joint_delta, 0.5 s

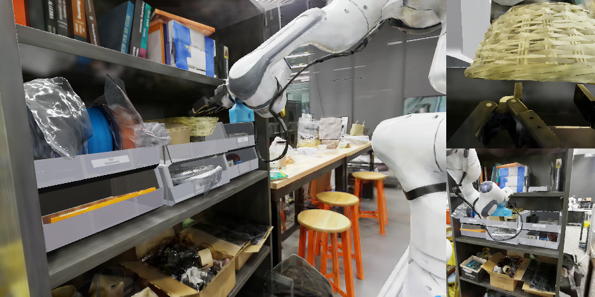R joints 70 -23 -55 -145 14 203 -31, 625 110 667, 89 29 -36, -31 95 0, 60. Camera -25 541 624, 76 -64 -11, -65 -76 -5

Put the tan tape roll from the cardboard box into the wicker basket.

R363453633450530476476499
